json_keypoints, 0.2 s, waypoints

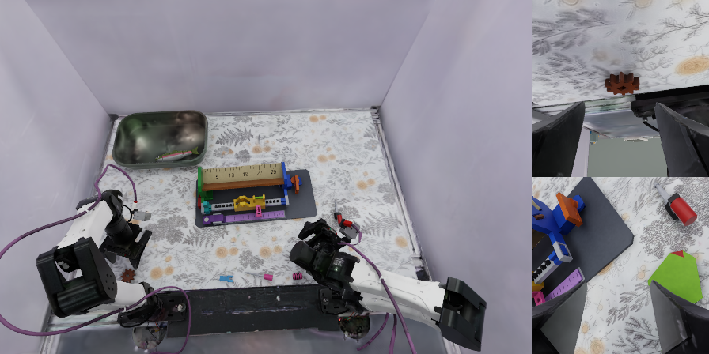R 204 -207 88, 87 -23 -44, -44 -76 -47, 68. L 138 393 55, -23 4 -97, -26 -96 3, 74. Camera -81 -27 966, 48 -3 -88, -4 -100 1
{"right": {"points": [99.1, -179.7, 140.1, 222.8, -173.1, 108.6, 184.4, -240.5, 66.7]}, "left": {"points": [166.5, 389.0, 171.2, 126.2, 348.2, 55.9, 150.6, 438.5, 53.3]}}

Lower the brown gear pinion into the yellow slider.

{"right": {"points": [99.2, -179.7, 140.2, 223.0, -173.0, 109.0, 184.4, -240.6, 66.9]}, "left": {"points": [157.4, 390.6, 168.8, 118.3, 350.0, 52.9, 137.2, 442.4, 52.5]}}
